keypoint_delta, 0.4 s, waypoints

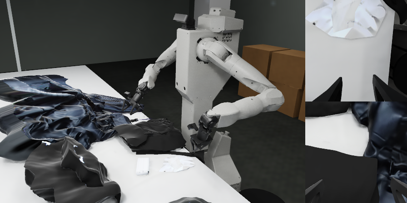R -178 736 1812, -57 64 -51, -66 1 75, 89. L 240 760 1334, -17 94 29, 86 0 51, 42. Camera 927, 0 34 94, 100 0 0

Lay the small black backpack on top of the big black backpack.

R506517680441507533499505579 L500500500504500502496500498
